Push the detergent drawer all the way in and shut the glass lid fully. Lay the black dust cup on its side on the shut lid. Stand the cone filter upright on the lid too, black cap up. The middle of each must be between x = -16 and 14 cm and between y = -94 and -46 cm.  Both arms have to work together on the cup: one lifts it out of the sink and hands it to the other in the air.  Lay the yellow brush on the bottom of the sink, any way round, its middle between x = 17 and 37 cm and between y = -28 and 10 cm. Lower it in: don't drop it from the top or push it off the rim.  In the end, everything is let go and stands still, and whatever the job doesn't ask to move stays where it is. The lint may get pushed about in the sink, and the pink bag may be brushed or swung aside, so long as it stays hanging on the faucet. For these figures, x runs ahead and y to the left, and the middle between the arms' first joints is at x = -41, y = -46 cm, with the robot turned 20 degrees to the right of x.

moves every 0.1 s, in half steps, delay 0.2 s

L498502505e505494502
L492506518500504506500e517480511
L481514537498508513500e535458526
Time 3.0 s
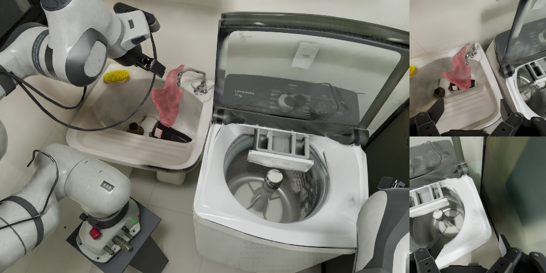C557 R613646304527588539584498446088e518598187 L460643402527587541585498448088e397598267

L474520556496510518500e552438545
L465528572496514523500e564428560
L455540582494518525500e570426577
L444554591492520524500e573426595
L434566594490522525500e571432615
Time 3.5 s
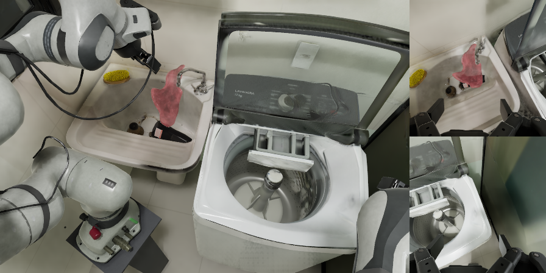C557 R613646304527588539584498446088e518598187 L452650416516592535578510438088e407586279

L426578595485526524500e565442632
L421592593483528523500e555454646
L412604587482528519500e541470653
L407614577482528515500e526488652
L408618563483528511500e510502645
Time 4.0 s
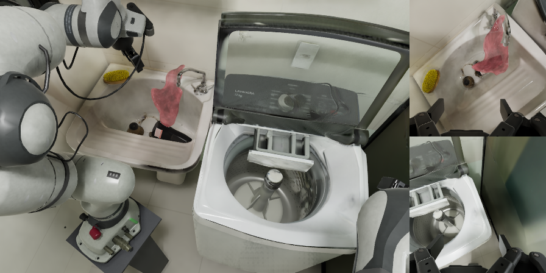C557 R613646304527588539584498446088e518598187 L432673439503598520557515419088e421573311

L414616550483528506500e496514636
L422614537484526504500e487524622
L430602523485522501500e482528602
L443586514489518500500e481528582
L461562510491512499500e482524556
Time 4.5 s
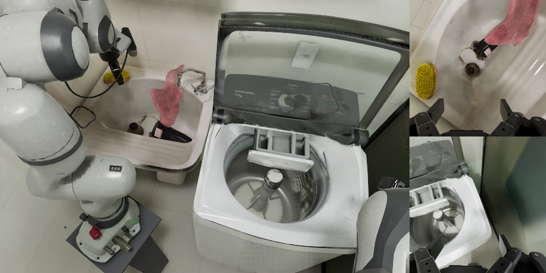C557 R613646304527588539584498446088e518598187 L409704450499600504535504406088e422575344

L481536507496508499500e490514531
L495512504e496506512
hold
hold
hold
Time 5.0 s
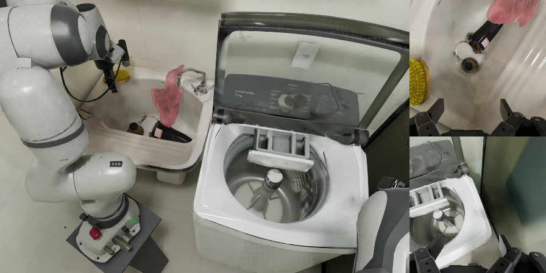C557 R613646304527588539584498446088e518598187 L403713451500600500529500404088e419580355

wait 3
R493512509 L499516504500502500500
R486526520500496500500 L497532510501506502500
R478544533500494500500 L494554517501512502494
R474550539501492502500 L492562520501514502494
R472552540501492502500 L491562522501514502491
R472550540500492500500 L493562522499514504500
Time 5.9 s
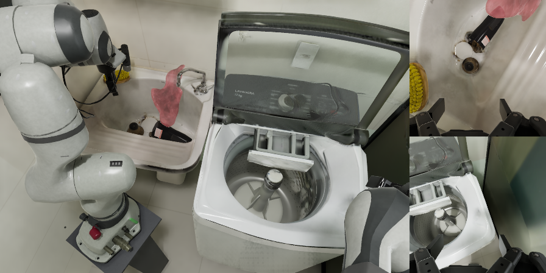C557 R608654309525589539586498449088e521596188 L402722453499600500521500402082e418583360

R474550539500494500500 L495562521499514503493
R472550540500494500500 L494562519501514502500
R474550539501492502500 L492562518501514502495
R472550540501492502500 L493564515501514504500
R473552542500492500500 L497566516501512502500
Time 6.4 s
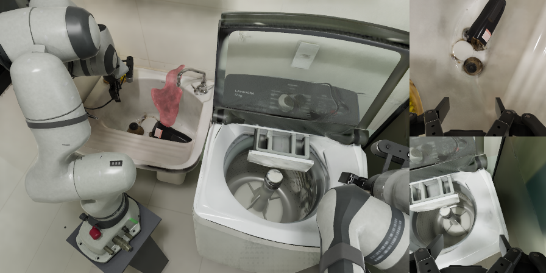C557 R601667319522589540590498456088e528589193 L401738457497600500508500400074e416592372

R473552542500494500500 L497566514501510502500
R474552539501494502500 L495564510499512503500
R474550539501492502500 L495564510499512504500
R472550540500492500500 L497564510501510504500
R472550540500492500500 L497566510501510502500
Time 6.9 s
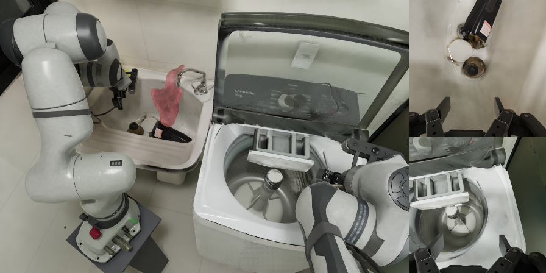C557 R594681329518589541593499462088e537580204 L400755459495600500497500400072e414602382

R472550540500494500500 L496566508501510502500
R472550540501494502500 L495566508501510502500
R473550542501494502500 L498566507501510502500
R475550541501492502500 L498564507499510503500
R475550541500492500500 L497564510499510504500
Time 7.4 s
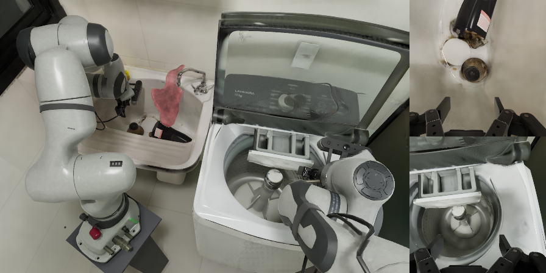C557 R586696340514590542595499470088e547573225 L400773460494600501486500401072e414616391

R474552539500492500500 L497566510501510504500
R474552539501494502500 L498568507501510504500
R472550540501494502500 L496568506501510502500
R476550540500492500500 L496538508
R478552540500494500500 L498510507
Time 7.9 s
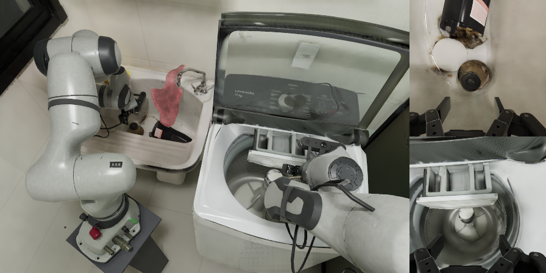C557 R578709350511590542597499476088e554573247 L400790461492600502478500403072e414627396

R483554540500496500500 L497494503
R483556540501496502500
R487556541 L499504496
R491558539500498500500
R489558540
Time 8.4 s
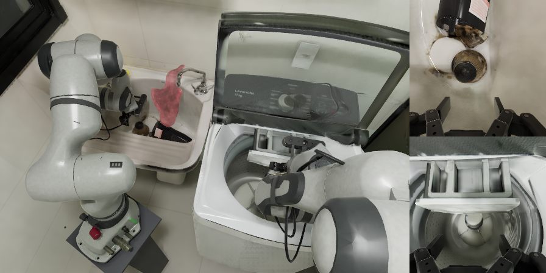C557 R574724359509590542598500480088e558579269 L400790462492600502477500403072e414630397

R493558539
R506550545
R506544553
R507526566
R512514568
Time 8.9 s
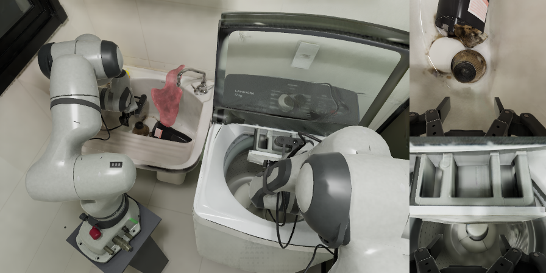C557 R573736369509590543598500481088e559588285 L400790462492600502477500403072e414630397

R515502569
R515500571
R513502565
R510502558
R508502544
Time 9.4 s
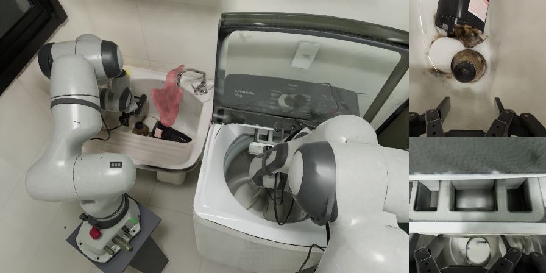C557 R576738386509590543598500481088e560594293 L400790462492600502477500403072e414630397

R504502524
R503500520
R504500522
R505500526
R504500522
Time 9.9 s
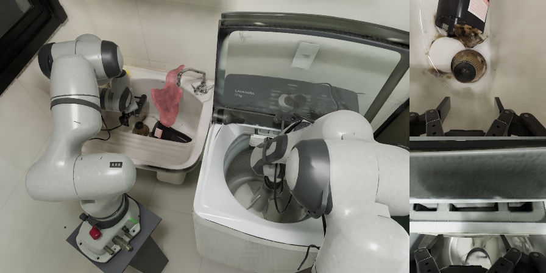C557 R577738393509590542598500481088e560597296 L400790462492600502477500403072e414630397

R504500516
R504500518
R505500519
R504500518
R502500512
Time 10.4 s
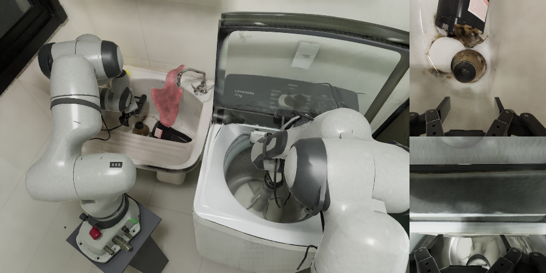C557 R578738398509590542598500480088e560599297 L400790462492600502477500403072e414630397

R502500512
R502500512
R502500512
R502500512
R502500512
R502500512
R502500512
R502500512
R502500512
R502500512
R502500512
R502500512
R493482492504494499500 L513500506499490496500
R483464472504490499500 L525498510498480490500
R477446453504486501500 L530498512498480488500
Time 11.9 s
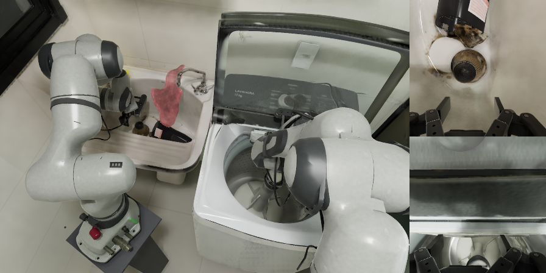C557 R578738398509590542598499482088e561597295 L400790462492600502481500402072e414630397

R478446446500486500500 L520500508498484490500
R480450452502486499500 L517502506499486492500
R485472469500492500500 L517500505501492496500
R484462480501490496500 L510516503
R484448486499484492500 L504532501
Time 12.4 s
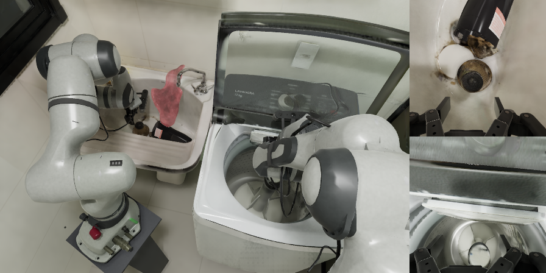C557 R572725387504589545600499493088e562587283 L407790464500600500495500400072e412632398

R475430479498480490500 L505544502
R487456481498488494500 L504526505
R492462495499488492500 L502522506
R488452507500482489500 L502530506
R481432507500480487500 L505542502
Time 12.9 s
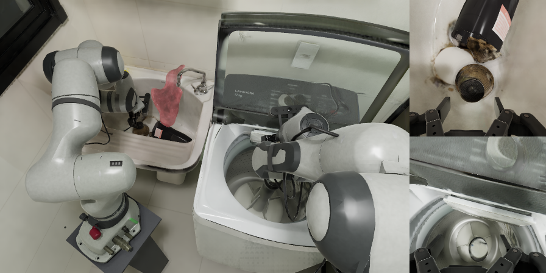C557 R569713384504589545599492507088e558580272 L408797465499600501495501400072e413639399

R484432502499480485500 L505538502
R487440505499478485500 L501526504
R488442507500480487500 L499522503
R488436507500482487500 L499522503
R483436506499480485500 L501520502
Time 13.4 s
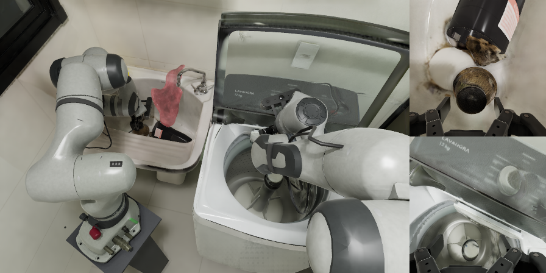C557 R564694386507588547594478528088e555576261 L408807465499600500495500400072e413646400

R484440504499480485500 L499518503
R485438505497480486500 L501510502
R485436505499480485500
R486438507500482487500
R485440505500480487500 L500498500499500498460
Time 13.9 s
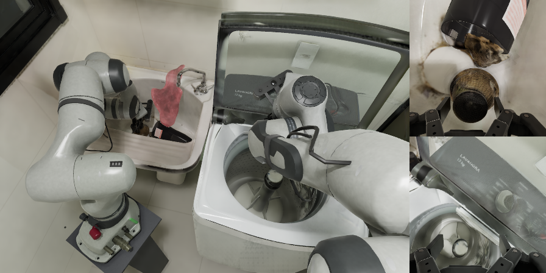C557 R560679388509587548584468543088e553573253 L408810465499600500495500400072e413650401

R485438505499478485500 L500498500499500498460
R483438506499480485500 L500498500499500498460
R485438505497482486500 L500498500500500500460
R488440507499480485500 L502500499500500500460
R488440507500482487500 L500500500500500500460
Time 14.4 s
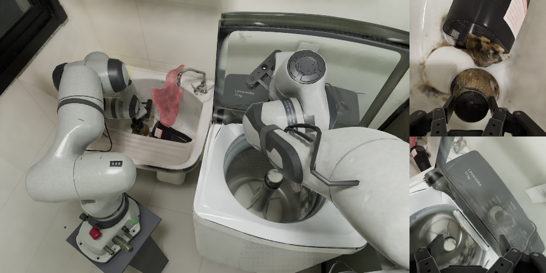C557 R556662390511586550570458558088e551572246 L408810465500600500495500400059e413650400

R492466501500490494500
R492476503498492494500
R495476508500490494500
R493468509500490494500
R495474504498492494500
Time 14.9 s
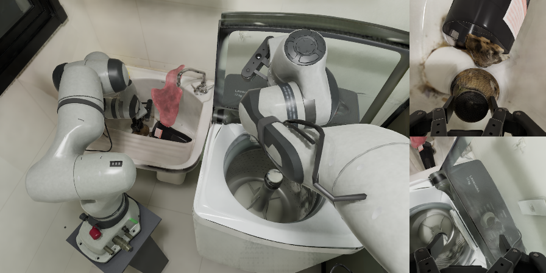C557 R553652392511585551559453566088e550572243 L408810465500600500495500400059e413650400

R496482501499494496500
R496484501
R496486501499496498500
R496486501499494496500
R494486502
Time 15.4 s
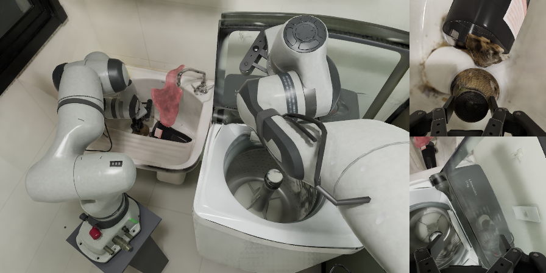C557 R552646393512585551553451569088e550572243 L408810465500600500495500400059e413650400

R496488501499496498500
R498494501
hold
hold
hold
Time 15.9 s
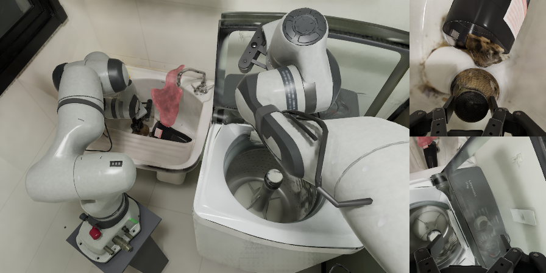C557 R551644393512585552550450571088e550572243 L408810465500600500495500400059e413649400

hold
R494472513501492496500 L497488499
R487446524501484491500 L494478496
R486430531498482490500 L492470495
R492462520498490494500 L496482495
R493454539500486494500 L499456498
R487432558501478491500 L500424500
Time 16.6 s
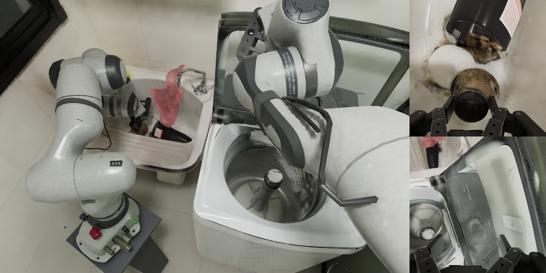C557 R549632399511584553538447576088e550573248 L407805465500600500495500400059e412641399

R484412580499478492500 L501388502
R487422581495482493500 L506388498
R492446573497486497500 L508414493
R494460560497488499500 L504430488
R494466549499490498500 L500434487
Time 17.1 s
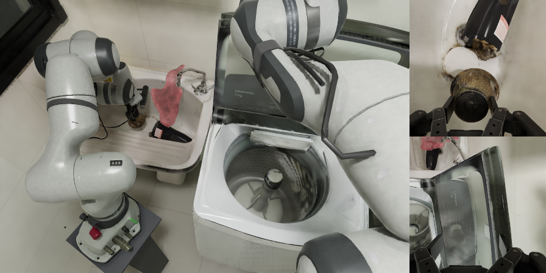C557 R546616415507584554522446581088e551575260 L408781466500600500495500400059e412625395

R497486546499494498500 L499430485
R502510542 L499428481
R506522540499498498500 L498432477
R506526534 L496434476
R506530528 L496434476
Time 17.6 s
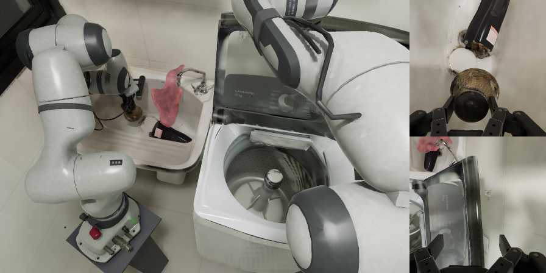C557 R546615427505584554516446583088e552580273 L407764463499600500495500400059e413610387

R506536523 L496432476
R507540512 L499432475
R504542501 L499432475
R501544496 L499434475
R501524496 L503434473
